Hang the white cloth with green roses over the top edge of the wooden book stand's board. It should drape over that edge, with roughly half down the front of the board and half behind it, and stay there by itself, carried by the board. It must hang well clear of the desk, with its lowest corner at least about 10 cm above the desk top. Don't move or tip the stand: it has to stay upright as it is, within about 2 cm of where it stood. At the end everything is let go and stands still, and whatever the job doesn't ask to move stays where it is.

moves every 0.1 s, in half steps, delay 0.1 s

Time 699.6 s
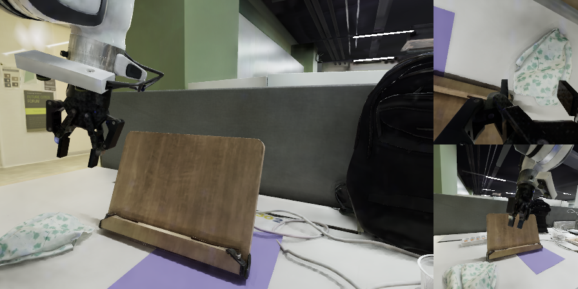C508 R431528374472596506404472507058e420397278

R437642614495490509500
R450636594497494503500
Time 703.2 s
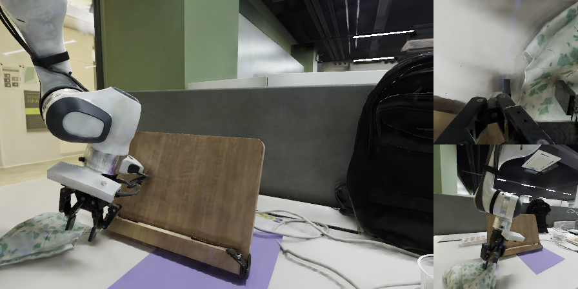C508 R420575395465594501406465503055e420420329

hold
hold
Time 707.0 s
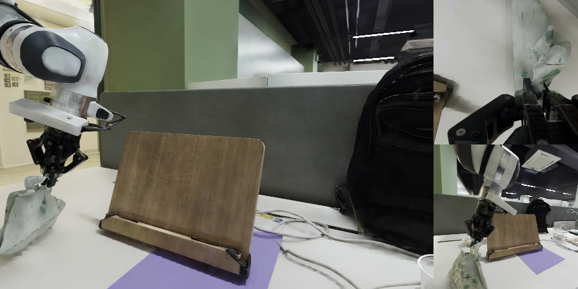C508 R402542396468595497405468496010e414404307

R546364491502464504490
R580378494502450504490
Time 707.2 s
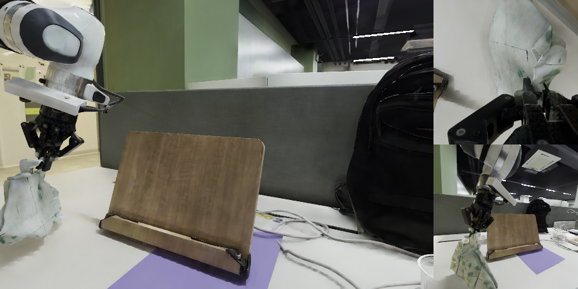C508 R401532395468595495406468491010e415401301

R615394497503440505490
R636404499503436505490
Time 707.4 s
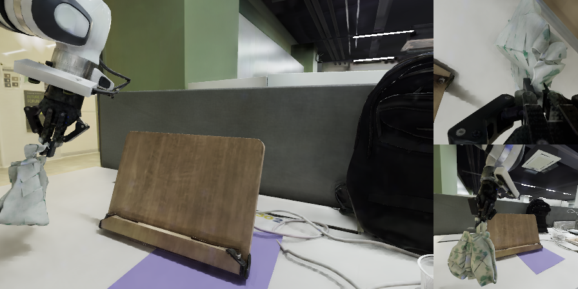C508 R407524393469595491407468480010e416400296

R646410499503434505490
R648412501503434505490
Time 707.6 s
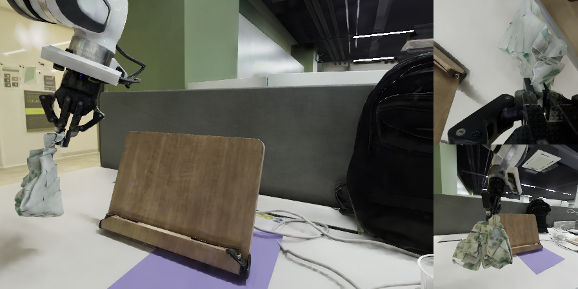C508 R421518390471595485413468463010e419399295

R644410502503434505490
R644412505502434507490
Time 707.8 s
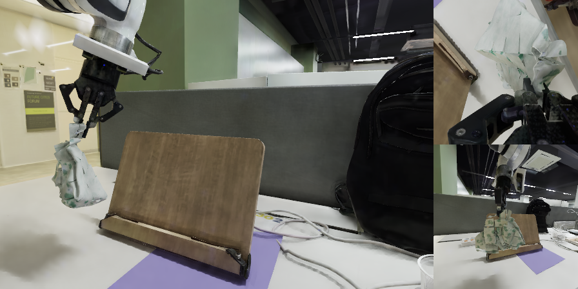C508 R429513389473595482418467453010e420399295

R640416507502434507490
R640420510501436506490
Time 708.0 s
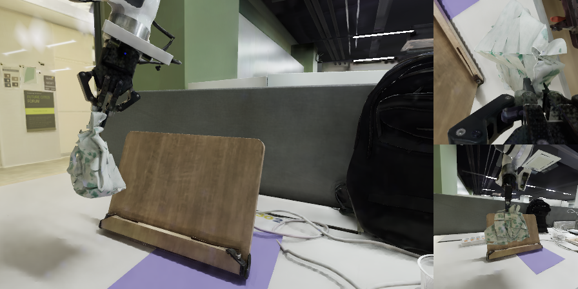C508 R443506386476594477428467439010e422400295

R623432514501442506490
R609440515501448506490
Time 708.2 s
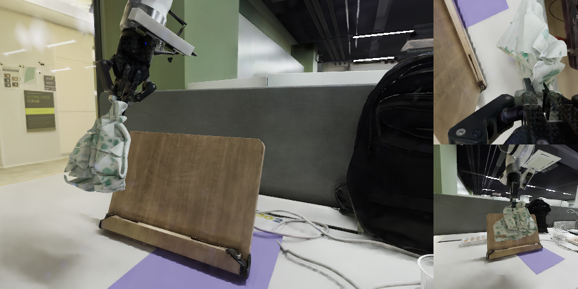C508 R450502385479594475435467431010e423400296

R584450518501458506490
R567458519501464506490
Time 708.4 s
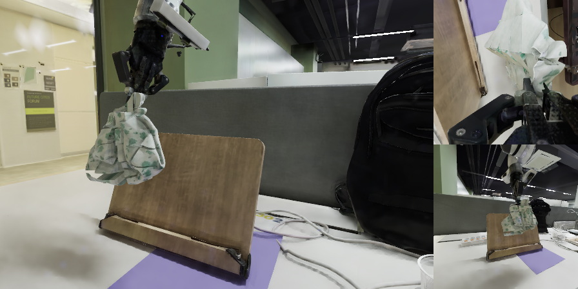C508 R458499384482594472443467425010e424401298

R542470522501476506490
R523478522501482506490
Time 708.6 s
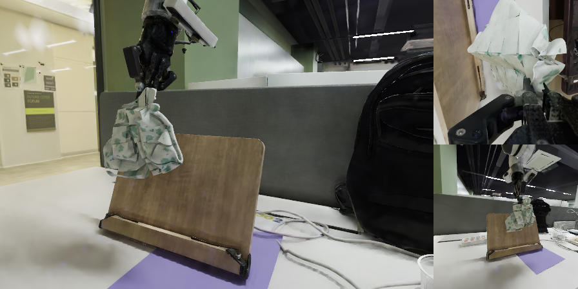C508 R463497384484594471448467421010e425401299

R512482523502488507490
R508484522502490507490
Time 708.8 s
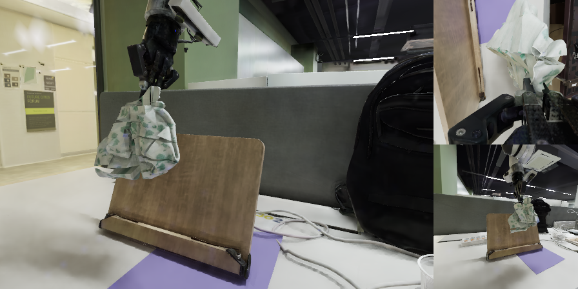C508 R464496384484594470450466420010e426402300

R506484521503492505490
R506482521503492505490
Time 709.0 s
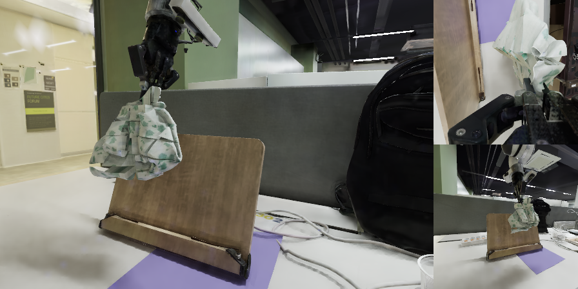C508 R464496385484594470452466419010e426402300

R505484519503494505490
R502488517
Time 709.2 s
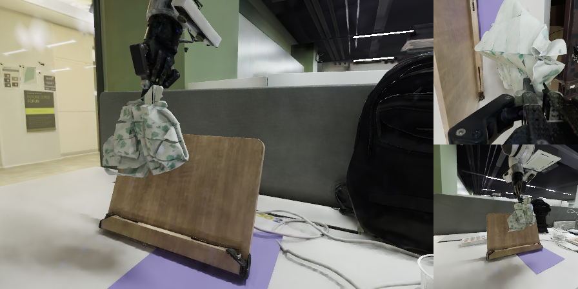C508 R465495385484594470453466418010e426402301

R497494513
R495498509
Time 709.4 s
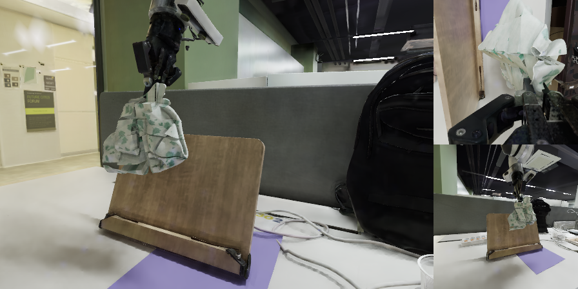C508 R466494386484594470454466418010e426403302

R493500505
R494500501
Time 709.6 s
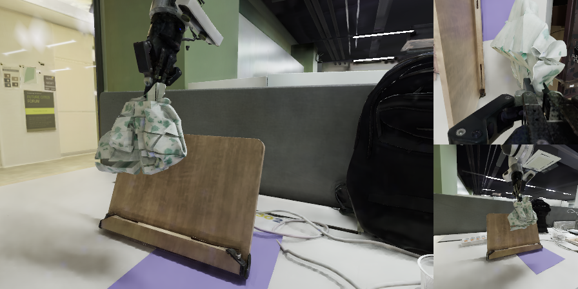C508 R465494387484594470455466418010e426403302

hold
hold
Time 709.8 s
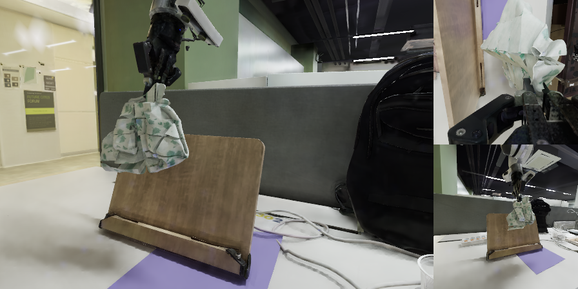C508 R465494387483594470455466418010e426403303

hold
hold
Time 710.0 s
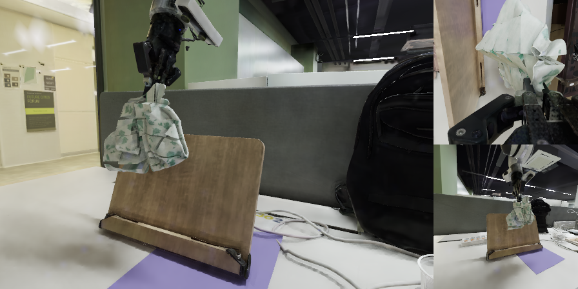C508 R465494387483594470455466418010e426403303

hold
hold
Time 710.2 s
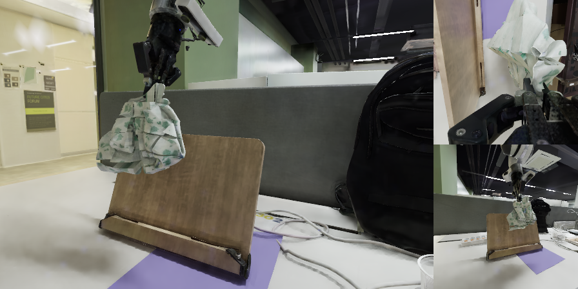C508 R465494387483594470455466418010e426403303

hold
hold
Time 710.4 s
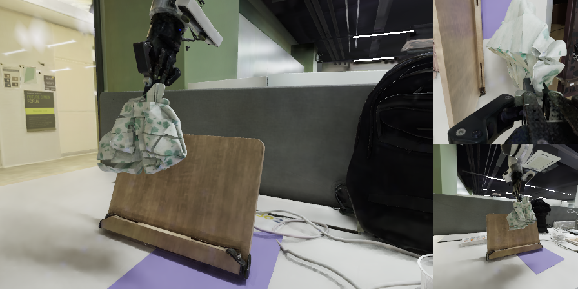C508 R465494387483594470455466418010e426403303

hold
hold
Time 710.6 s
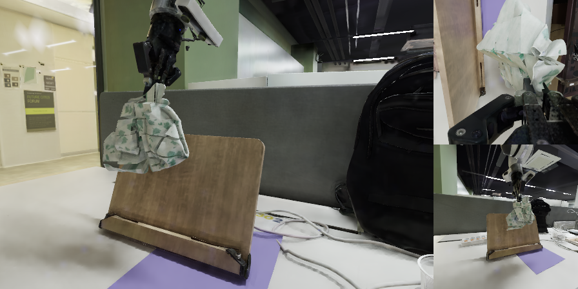C508 R465494387483594470455466418010e426403303

hold
hold
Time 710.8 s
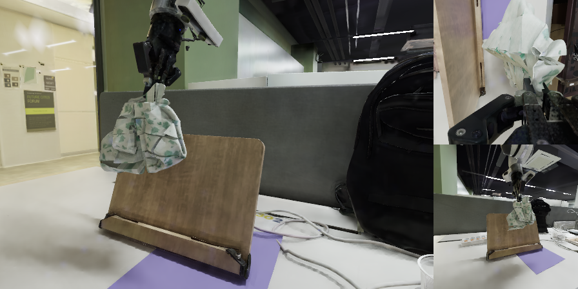C508 R465494387483594470455466418010e426403303

hold
hold
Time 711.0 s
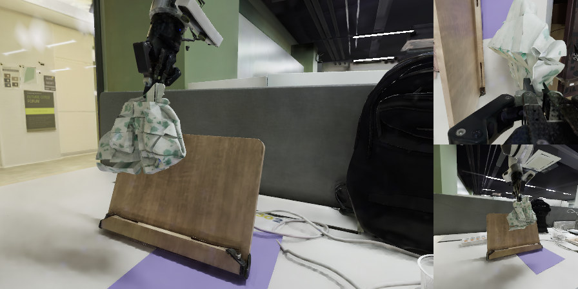C508 R465494387483594471455466418010e426403302

hold
hold
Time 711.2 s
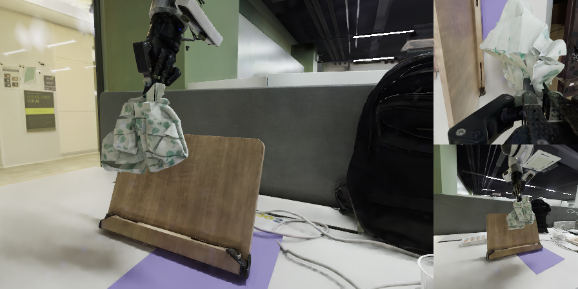C508 R465494387483594471455466418010e426403302

hold
hold
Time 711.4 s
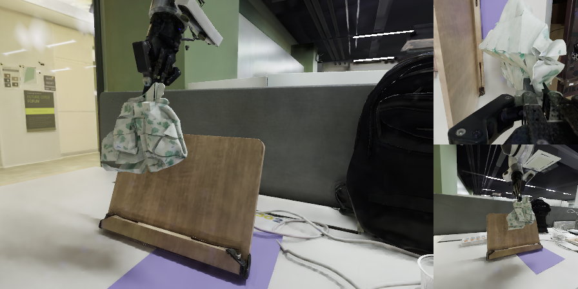C508 R465494387483594471455466418010e426403302

hold
hold
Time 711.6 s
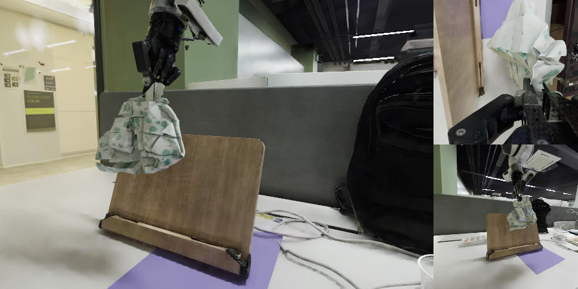C508 R465494387483594471455466418010e426403302

hold
hold
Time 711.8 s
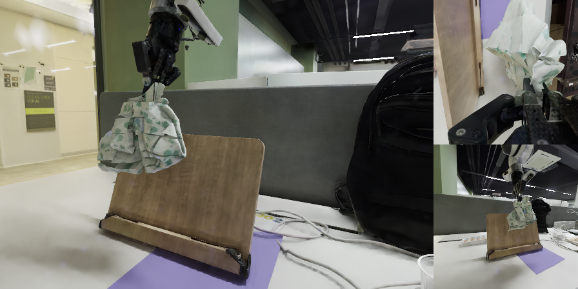C508 R465494387483594470455466418010e426403302

hold
hold
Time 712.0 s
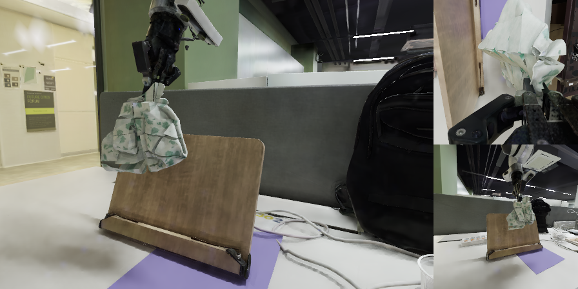C508 R465494387483594470455466418010e426403302

hold
hold
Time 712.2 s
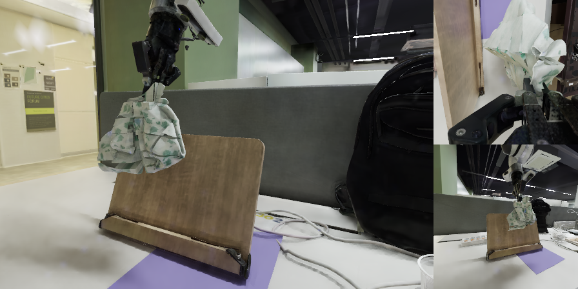C508 R465494387483594470455466418010e426403302

hold
hold
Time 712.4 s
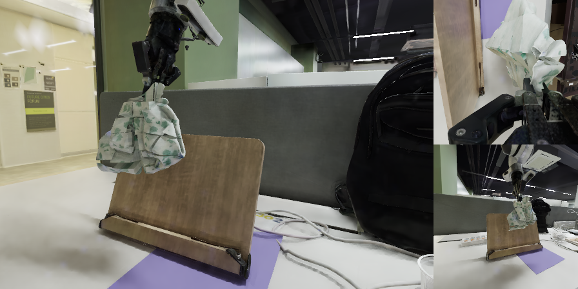C508 R465494387483594470455466418010e426403302

hold
hold
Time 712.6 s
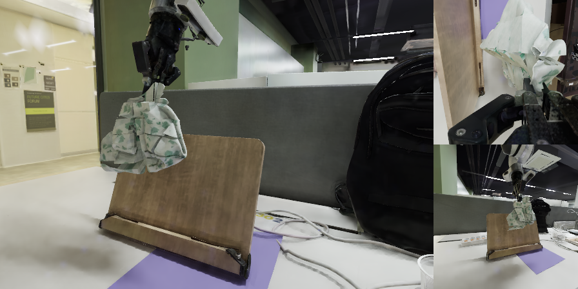C508 R465494387483594470455466418010e426403302

hold
hold
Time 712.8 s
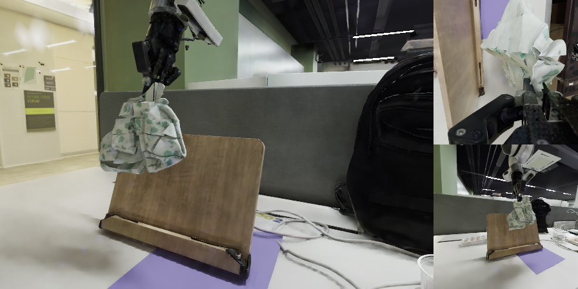C508 R465494387483594470455466418010e426403302

hold
hold
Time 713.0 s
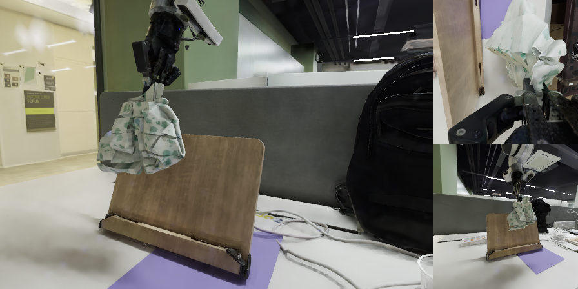C508 R465494387483594470455466418010e426403302

hold
hold
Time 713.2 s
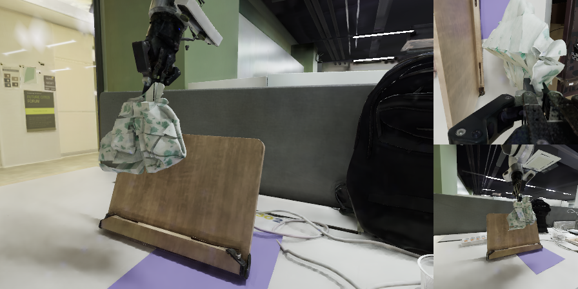C508 R465494387483594470455466418010e426403302

hold
hold
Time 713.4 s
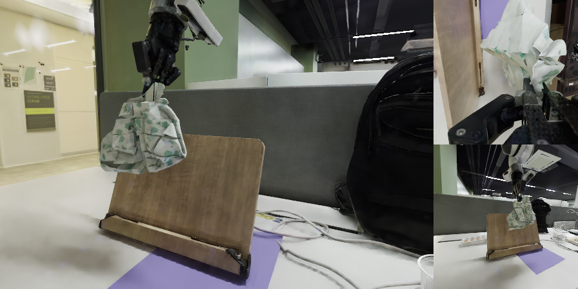C508 R465494387483594471455466418010e426403302

hold
hold
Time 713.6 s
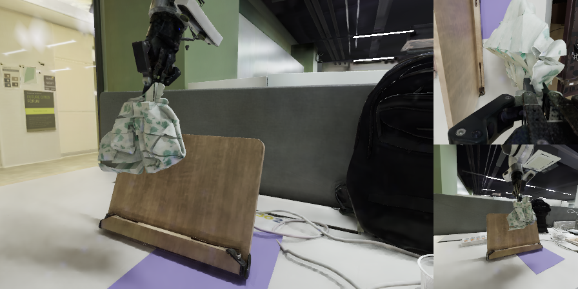C508 R465494387483594471455466418010e426403302

hold
hold
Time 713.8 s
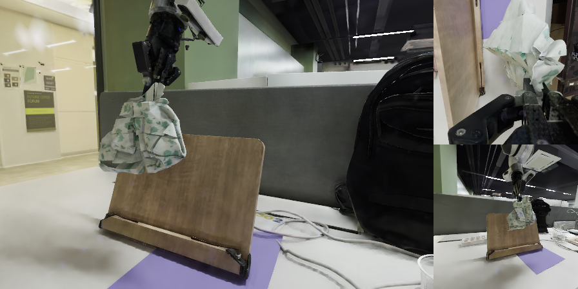C508 R465494387483594471455466418010e426403302

hold
hold
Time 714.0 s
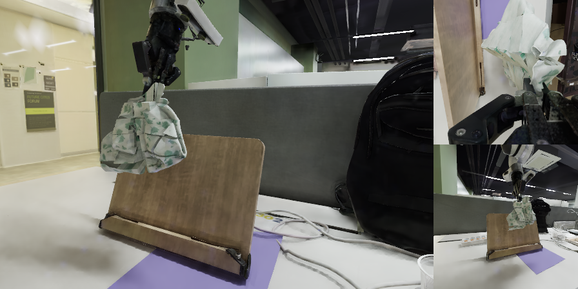C508 R465494387483594471455466418010e426403302

hold
hold
